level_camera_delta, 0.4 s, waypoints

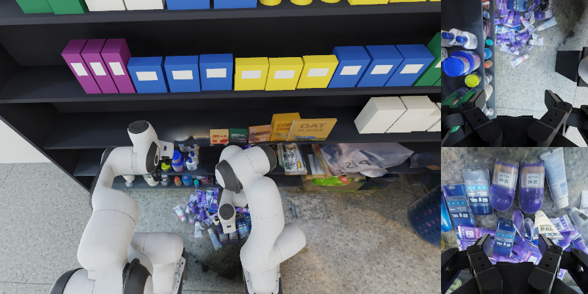R 32 1343 405, 3 98 21, -98 6 -16, 68. L -275 931 497, 2 100 2, 4 2 -100, 85. Camera 1250, 0 83 56, 100 0 0

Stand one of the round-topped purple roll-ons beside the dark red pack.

R476565452453493497499
